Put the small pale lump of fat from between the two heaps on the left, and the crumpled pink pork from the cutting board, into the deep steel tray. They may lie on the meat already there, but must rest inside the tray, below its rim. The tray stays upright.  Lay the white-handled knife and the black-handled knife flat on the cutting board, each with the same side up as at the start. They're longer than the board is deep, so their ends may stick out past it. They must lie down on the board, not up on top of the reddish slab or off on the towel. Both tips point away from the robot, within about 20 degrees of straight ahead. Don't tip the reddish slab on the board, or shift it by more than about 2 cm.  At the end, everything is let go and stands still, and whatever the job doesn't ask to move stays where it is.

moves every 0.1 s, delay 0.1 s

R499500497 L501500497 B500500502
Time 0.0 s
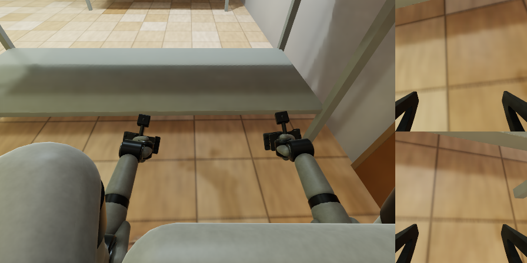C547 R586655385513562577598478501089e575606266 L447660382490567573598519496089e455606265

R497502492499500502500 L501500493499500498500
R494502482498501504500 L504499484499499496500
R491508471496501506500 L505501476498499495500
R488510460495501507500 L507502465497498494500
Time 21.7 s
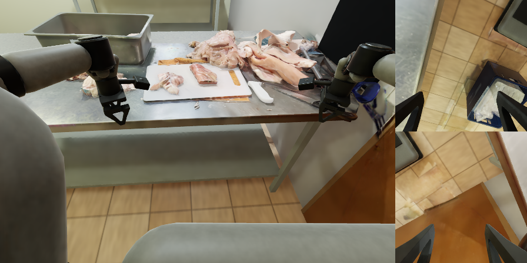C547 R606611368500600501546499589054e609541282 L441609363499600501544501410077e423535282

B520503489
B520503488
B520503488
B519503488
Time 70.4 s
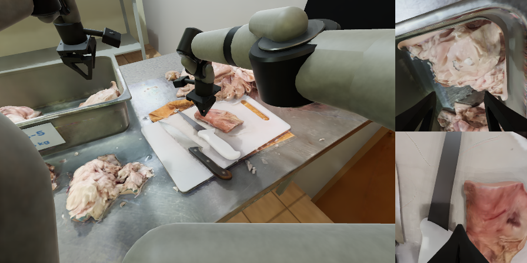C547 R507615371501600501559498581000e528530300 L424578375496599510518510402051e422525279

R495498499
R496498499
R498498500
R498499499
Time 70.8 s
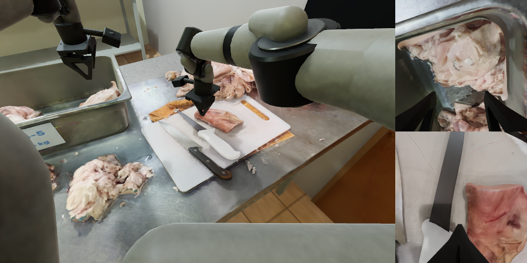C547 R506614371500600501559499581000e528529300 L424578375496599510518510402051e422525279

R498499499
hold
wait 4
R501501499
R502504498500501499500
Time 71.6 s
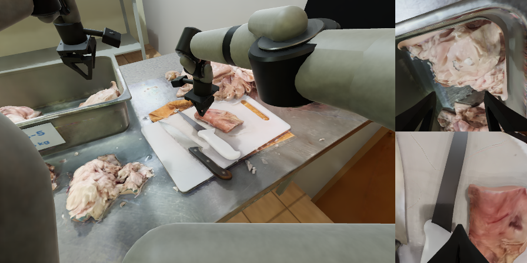C547 R505615371500600501558500581000e528529300 L424578375496599510518510402051e422525279

R505505498
R507506498
R507505498
R509505500
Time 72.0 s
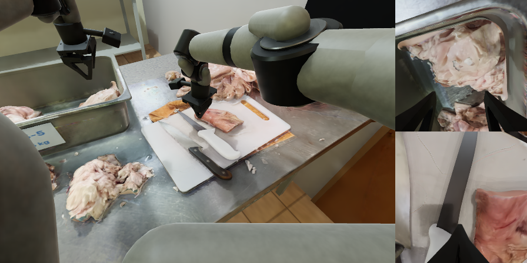C547 R504616370499600501558499582000e529530300 L424578375496599510518510402051e422525279

R509507500
R507508499
R507509499
R506509501
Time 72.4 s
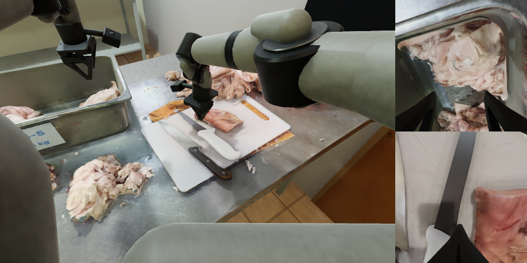C547 R505618369500600501558499581000e530530301 L424578375496599510518510402051e422525279

R507506504
R509502506
R504500503
R504501503
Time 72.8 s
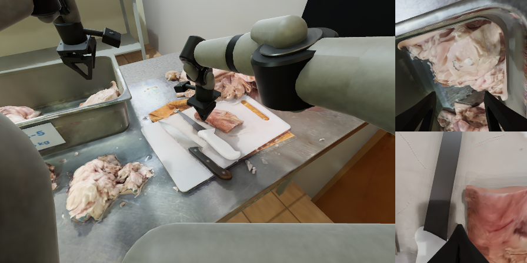C547 R507620371500600502559499581000e529532301 L424578375496599510518510402051e422525279

R506502505
R506501504
R504501503
R503501504
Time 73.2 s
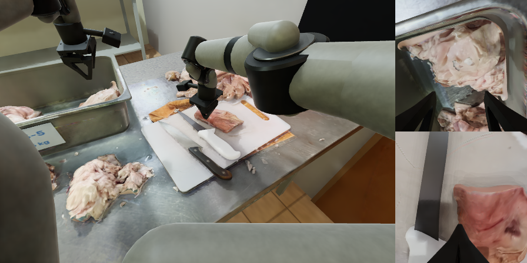C547 R509620373500600502559498581000e527533300 L424578375496599510518510402051e422525279

R504501503
R503502502e502499504
R505501504e507497507
R506502502
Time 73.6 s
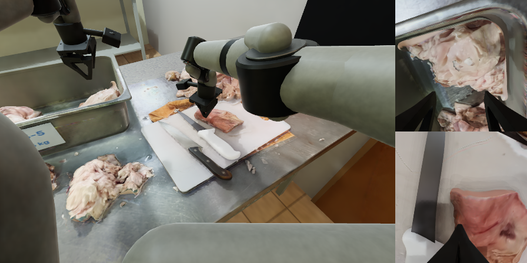C547 R508619375499600502558498582000e525534300 L424578375496599510518510402051e422525279

R512503500498502499500
R508502499498502499500
R508501499
R508502499
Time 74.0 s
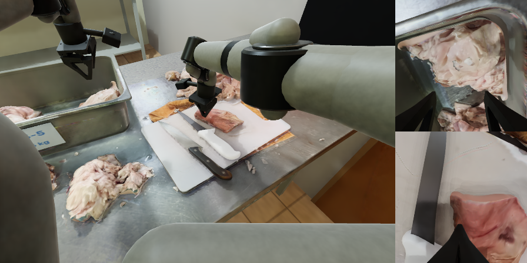C547 R508619375499600502557499582000e525533301 L424578375496599510518510402051e422525279

R507502498
R506501499
R505500500
R504500500
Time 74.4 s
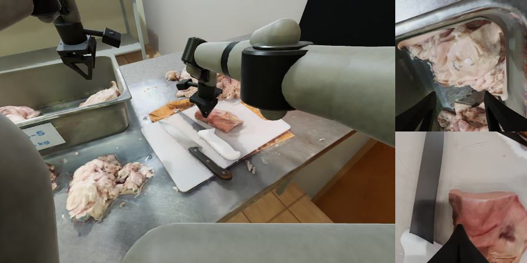C547 R509620375500600501558499582000e526534301 L424578375496599510518510402051e422525279

R503500500
R502499500
hold
hold
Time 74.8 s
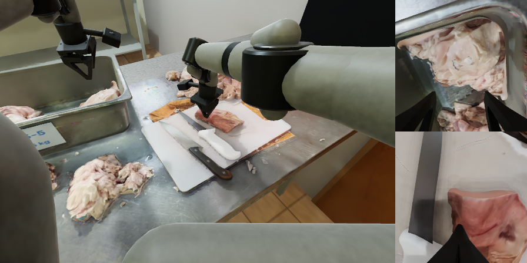C547 R510620375500600501558499581000e526534301 L424578375496599510518510402051e422525279

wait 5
R502499503
R504499506
R503500504
R503501504
R503501505
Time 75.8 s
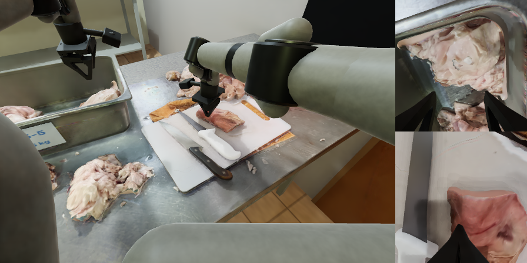C547 R511620377500600501559499581000e528534303 L424578375496599510518510402051e422525279

R504501505
R504501505
R505500506
R505501504
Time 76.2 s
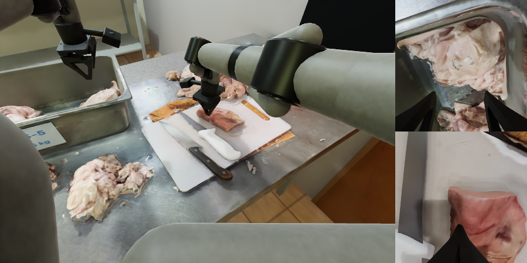C547 R512620378500600501558500581000e531535305 L424578375496599510518510402051e422525279

R503500502
R502500501
R502500501
R502500501
R502500501
R502500501
R502500501
R502500501
R502500501
R502500501
R502500501
R502496500
R501491500
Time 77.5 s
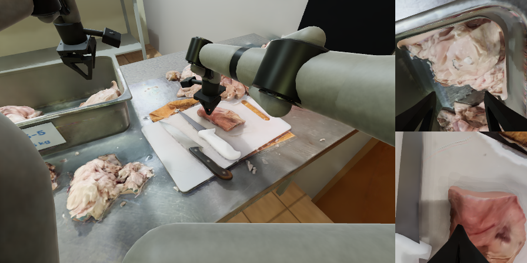C547 R512620379500600500558500581000e532536305 L424578375496599510518510402051e422525279

R500478499
R496466498
R495450497504498501500
R494444493504497501500e537462499
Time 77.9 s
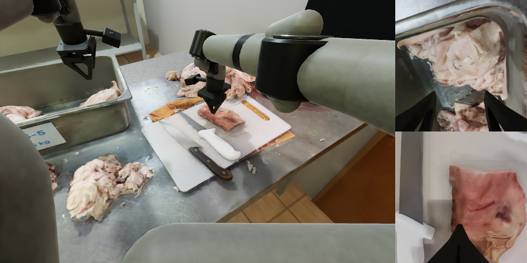C547 R514614376500600498560501580000e532531303 L424578375496599510518510402051e422525279

R506450490e536465499
R513459495
R508474497
R499482497
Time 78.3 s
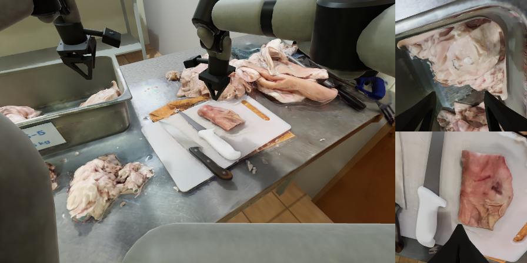C547 R517597372500600500560500580000e544520302 L424578375496599510518510402051e422525279

R496491498
R493495498
R496496500
R495496500
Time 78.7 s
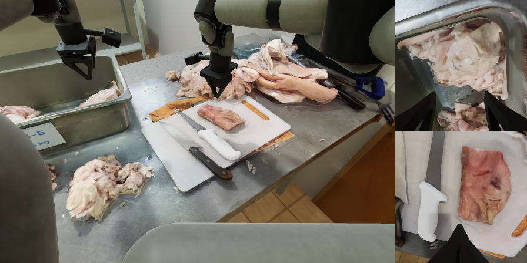C547 R517595371500600500559500580000e545518302 L424578375496599510518510402051e422525279

R495496500
R494496500
R495496500
R496497500
R497498500
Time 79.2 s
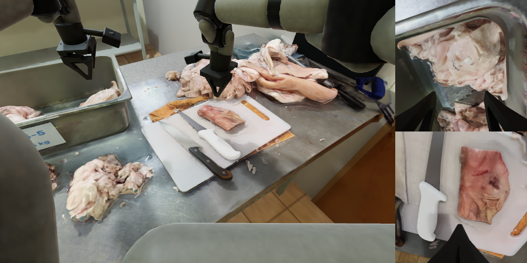C547 R517595372500600501559499581000e545517302 L424578375496599510518510402051e422525279

R498499500
R498499499
R498499499
hold
R501498501
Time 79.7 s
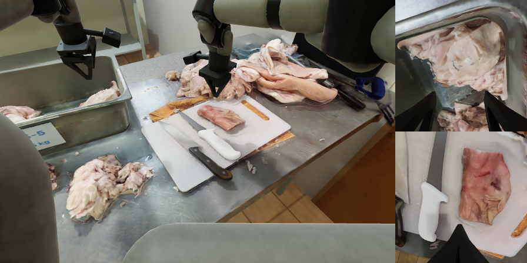C547 R516595371500600501559499581000e545517302 L424578375496599510518510402051e422525279

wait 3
R500499500500500500540
R500499500500500500540
R500499500500500500540
R500499500500500500534
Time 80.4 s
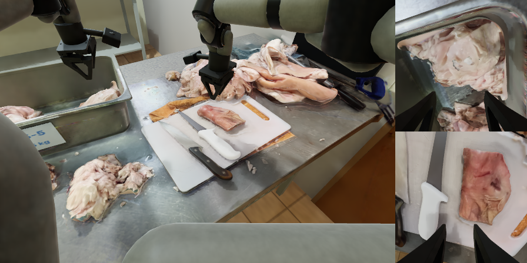C547 R516595371500600501559499581036e545517302 L424578375496599510518510402051e422525279

R500499500500500500521
R500499500500500500509
hold
hold
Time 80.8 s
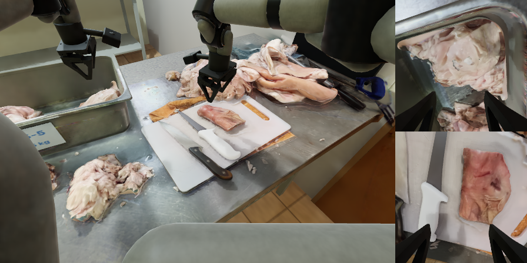C547 R516595371500600501559499581062e545517302 L424578375496599510518510402051e422525279

hold
hold
hold
hold
